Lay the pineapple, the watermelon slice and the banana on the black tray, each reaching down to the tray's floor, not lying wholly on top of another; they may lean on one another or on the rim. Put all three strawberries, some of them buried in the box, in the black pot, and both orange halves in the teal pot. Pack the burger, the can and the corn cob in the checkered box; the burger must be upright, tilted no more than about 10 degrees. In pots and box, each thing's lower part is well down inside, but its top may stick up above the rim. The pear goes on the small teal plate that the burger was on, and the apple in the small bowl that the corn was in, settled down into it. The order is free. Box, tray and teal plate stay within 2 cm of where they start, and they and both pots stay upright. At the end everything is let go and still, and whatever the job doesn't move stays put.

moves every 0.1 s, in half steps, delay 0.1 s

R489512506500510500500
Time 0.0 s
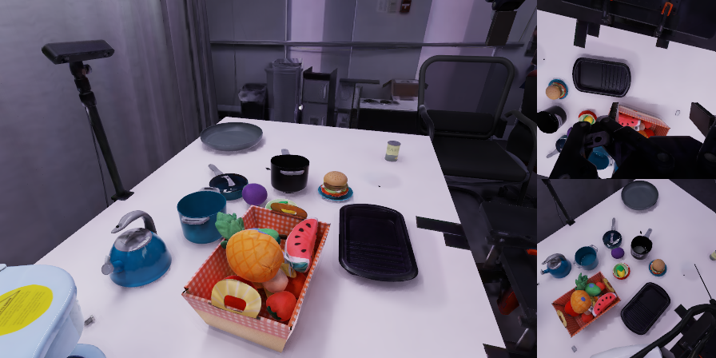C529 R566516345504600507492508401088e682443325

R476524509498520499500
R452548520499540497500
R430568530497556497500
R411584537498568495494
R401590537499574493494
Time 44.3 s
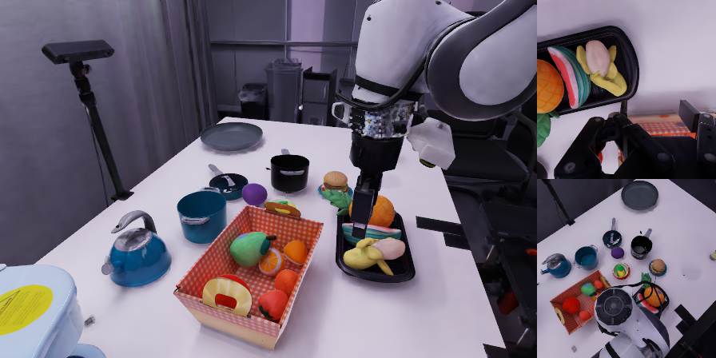C529 R535586360499600494458495409065e623446344

R334526451482486492500
R343532455484486493500
R348534457483486495500
R374534464485488495500
R398534473486490496500
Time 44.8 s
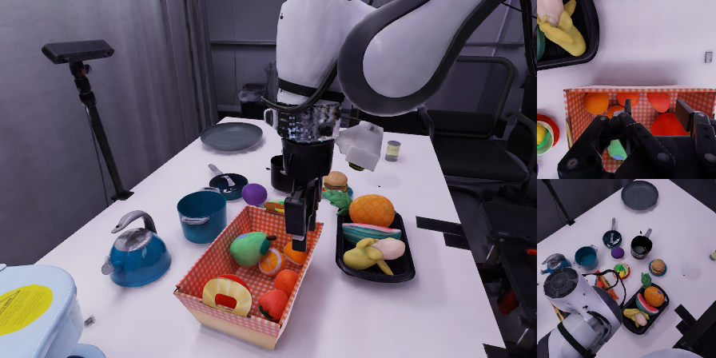C529 R509586351501599488465489407059e607455346

R433530484489492495500
R458524492491494496500
R474520495493496497500
R482516496493496497500
R486514496493496497500
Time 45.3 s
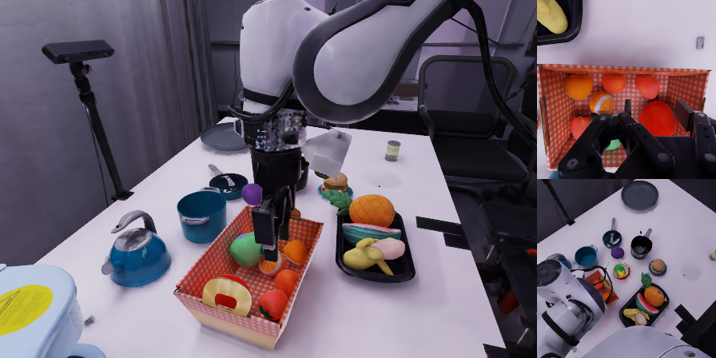C529 R500588349502599486467487407059e600461348

R489516495493496497500
R488516497495498498500
R492514499
R496508500
hold
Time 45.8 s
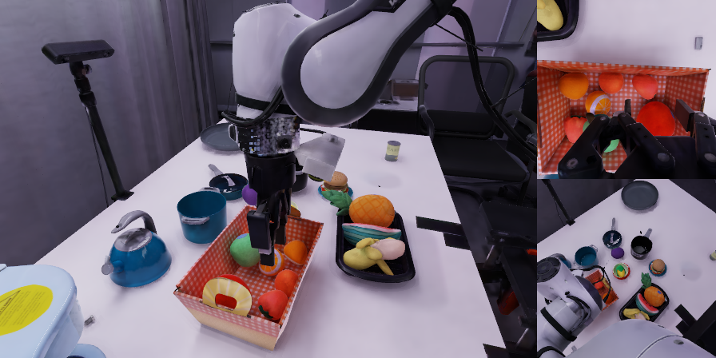C529 R499590348504599483468485407059e598463349

R502496501
R502494501
R503494499
R504496500
R504496500
R506496501
R506496501
R506496501
R506496501
R506496501
R506498501
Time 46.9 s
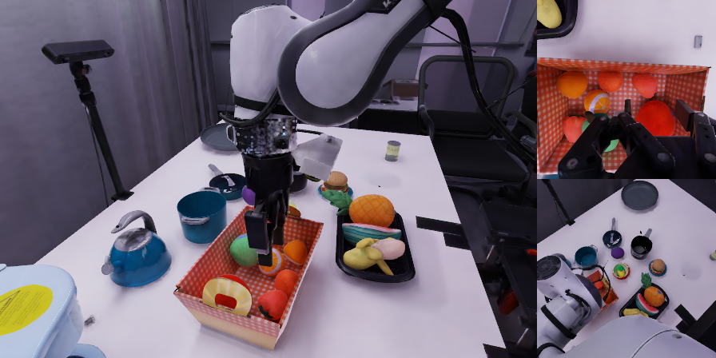C529 R498590348504598482468484407059e598464349

R506500501
R504502500
R504502500
hold
hold
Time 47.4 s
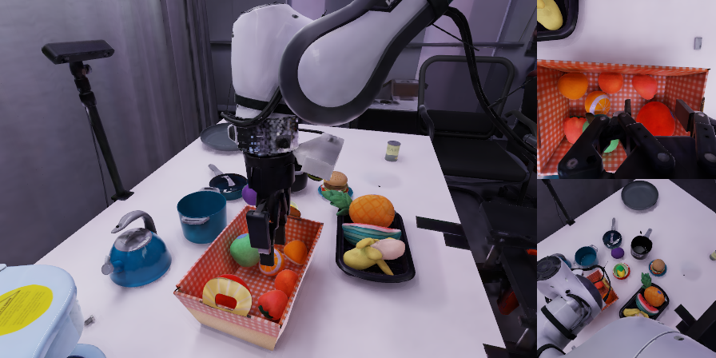C529 R499590348504598482468485407059e598464349

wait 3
R495516498
R493530495
R488560488502500501506
R481586483501500503506
R479604482
